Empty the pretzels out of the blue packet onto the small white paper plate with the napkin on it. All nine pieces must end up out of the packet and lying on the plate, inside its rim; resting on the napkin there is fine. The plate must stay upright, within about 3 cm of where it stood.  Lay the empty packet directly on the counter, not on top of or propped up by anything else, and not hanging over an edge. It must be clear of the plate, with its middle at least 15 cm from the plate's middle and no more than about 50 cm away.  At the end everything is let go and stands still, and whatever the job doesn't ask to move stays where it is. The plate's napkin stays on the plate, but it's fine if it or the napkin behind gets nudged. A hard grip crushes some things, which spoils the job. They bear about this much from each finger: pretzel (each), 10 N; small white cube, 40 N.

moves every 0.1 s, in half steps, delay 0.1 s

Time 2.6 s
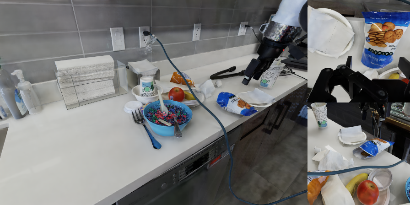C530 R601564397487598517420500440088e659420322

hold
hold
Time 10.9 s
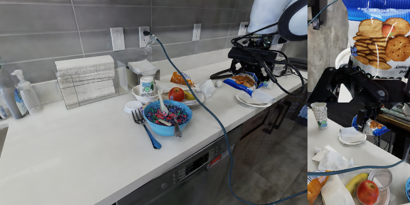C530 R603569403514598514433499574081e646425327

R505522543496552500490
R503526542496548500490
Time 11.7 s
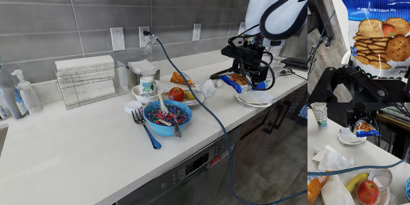C530 R605572408514599507462499593081e641428330

R484526520496514505490
R485522518497508503490
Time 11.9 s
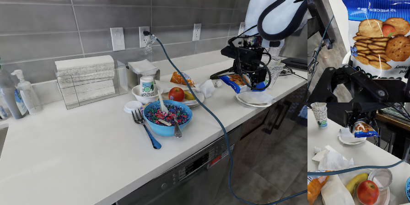C530 R605573409512599505467499594081e641428331

R483518517
R482516514
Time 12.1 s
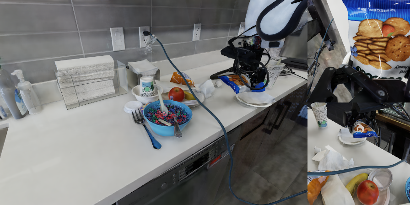C530 R606573409512599504469500595081e641428332

R482514514
R484514513
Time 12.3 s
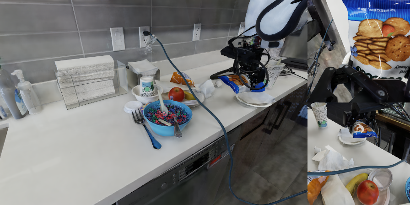C530 R605574409512599504469499595081e640429332

R487514512
R492512510
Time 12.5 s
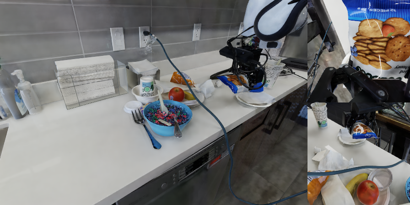C530 R604574410511599504470499595081e639430333

R496508505
hold
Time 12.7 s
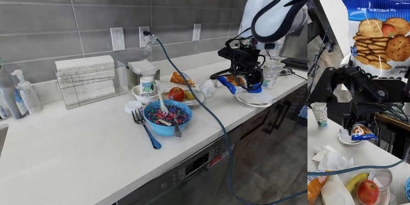C530 R603576411512599504470500596081e638431334

hold
R503494497
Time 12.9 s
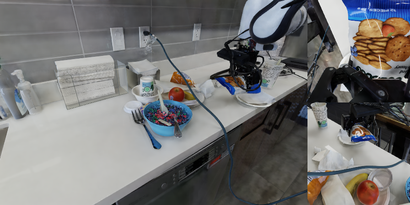C530 R603576411512599504470500595081e638431334

R503494497
R503494497
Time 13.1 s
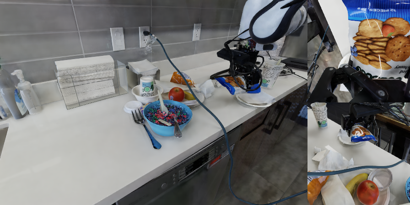C530 R603576411512599504469500595081e638431334

R502494494
R502494494
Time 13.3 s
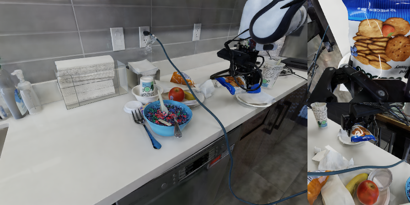C530 R603576411512599504469500595081e638431334

R501494496
R501494496
R501494496
R501496496
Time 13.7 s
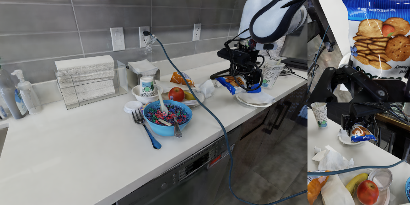C530 R603576411512599504469500595081e638431334

R501498496
R503500497
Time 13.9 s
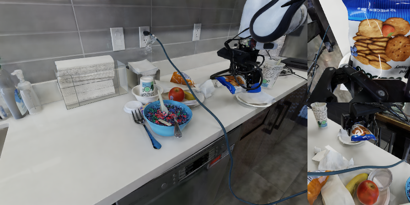C530 R603575411511599503470500595081e638431334

R503502497
R503502497
R503502497
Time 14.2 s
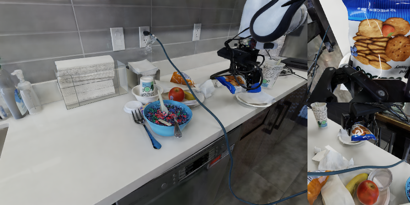C530 R603575411512599503470500595081e638430334

hold
hold
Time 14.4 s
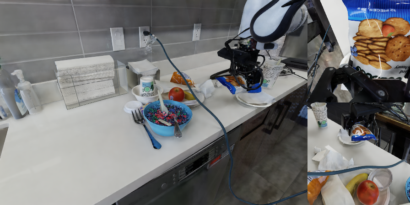C530 R603575411512599503470501595081e638430334

hold
hold
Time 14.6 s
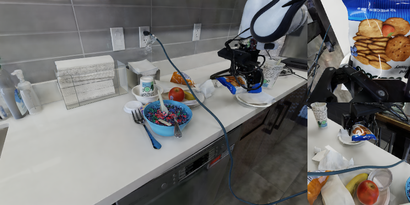C530 R604575411512599503470501595081e638430334

hold
R509512505498500512490
R520526510494500526490
R525528512492500533490
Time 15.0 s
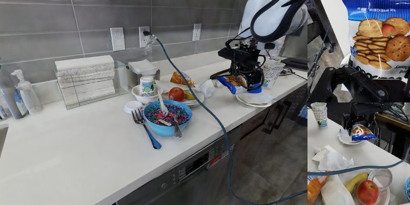C530 R604576411507600502469501595081e639430335

R529526513492500533490
R522514510493500529490
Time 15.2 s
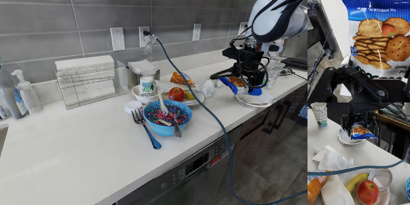C530 R607579412498600499470501595081e642431337

R508502507494500528490
R499494502494500526490
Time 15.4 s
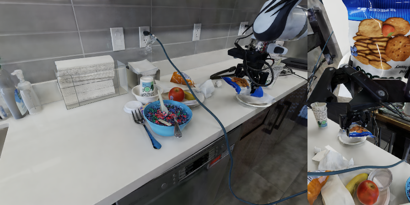C530 R609579412493600497470501595081e643431339

R496490500495500524490
R496490499494500521490
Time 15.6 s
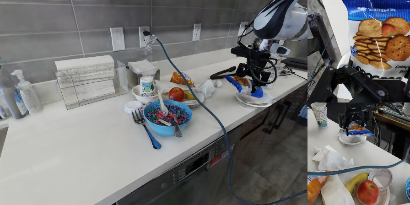C530 R609579413485599496470500595081e646430341

R499490497492500521490
R500492496492500521490
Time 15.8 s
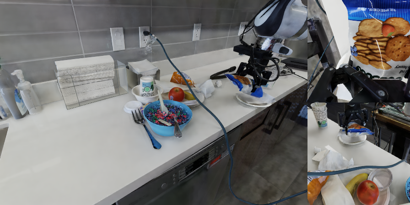C530 R609578413480598495470499595081e648430341

R500492496492500521490
R499492497491500522490
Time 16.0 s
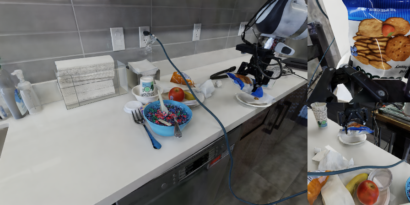C530 R610577413476597494470499595081e649430342

R499492497490500522490
R501490498490500522490
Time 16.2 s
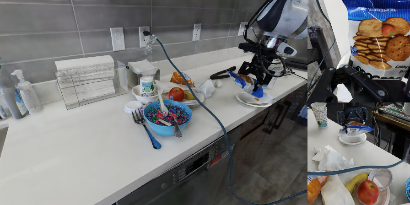C530 R610577413472596492470499595081e651429342

R499490502491500522490
R496490505491500524490
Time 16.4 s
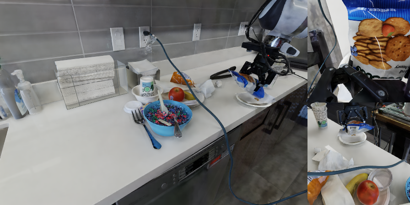C530 R611576412466594490469499595081e653429342

R495490507491502524490
R495490509491502524490
